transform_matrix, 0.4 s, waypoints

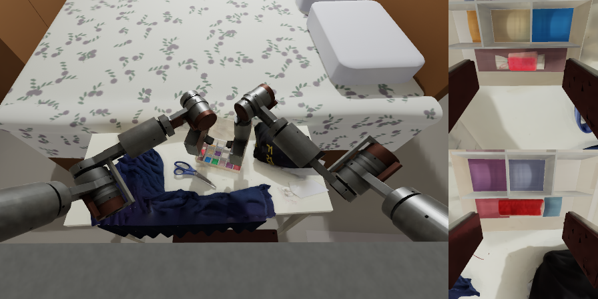R 486 -61 67, 7 -2 -100, 96 -28 7, 61. L 530 95 63, 7 -2 -100, -95 29 -7, 60. Base. Head 0 60. Camera 66 0 827, 51 0 -86, 0 -100 0
right matrix: 0.286 0.956 0.068 0.486 0.958 -0.284 -0.024 -0.061 -0.004 0.072 -0.997 0.067; gripper: 0.061
left matrix: -0.293 -0.954 0.068 0.530 -0.956 0.292 -0.017 0.095 -0.004 -0.070 -0.998 0.063; gripper: 0.060
base: 0.000 0.000 0.000
head: 0.000 1.050

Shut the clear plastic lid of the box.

right matrix: 0.290 0.953 0.086 0.508 0.957 -0.289 -0.032 -0.065 -0.005 0.092 -0.996 0.129; gripper: 0.060
left matrix: -0.289 -0.955 0.071 0.498 -0.957 0.289 -0.019 0.110 -0.002 -0.073 -0.997 0.109
head: 0.000 1.047
